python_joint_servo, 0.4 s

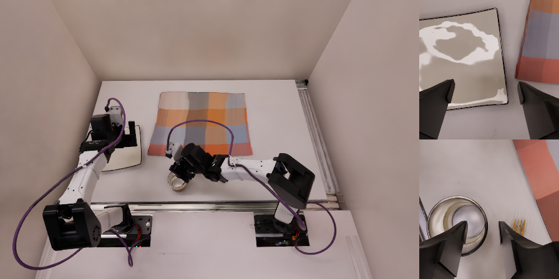R joints 62 97 58 0 -4 -3, 198 96 90, 29 72 -63, 93 -37 -1, 40. L joints 5 66 48 -25 1 1, 318 332 147, 73 4 -68, 5 -100 0, 82. Camera -170 -28 966, 51 0 -86, -1 -100 -1
right.servo_j([1.080, 1.695, 1.015, -0.004, -0.077, -0.058])
right.gripper.move(0.040)
left.servo_j([0.082, 1.154, 0.834, -0.432, 0.024, 0.013])
left.gripper.move(0.082)

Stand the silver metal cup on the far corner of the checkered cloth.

right.servo_j([1.086, 1.752, 0.972, 0.119, -0.060, -0.047])
right.gripper.move(0.035)
left.servo_j([0.082, 1.155, 0.834, -0.432, 0.024, 0.013])
